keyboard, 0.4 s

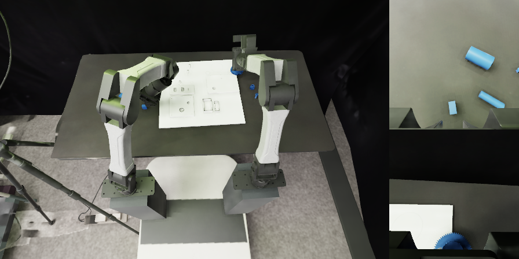R 203 783 746, -5 66 75, 100 0 7, 30. L -208 774 537, -67 73 9, 10 -3 99, 30. Camera 830, -1 89 46, 100 1 0

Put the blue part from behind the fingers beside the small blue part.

R> d49 s15 e2 x13
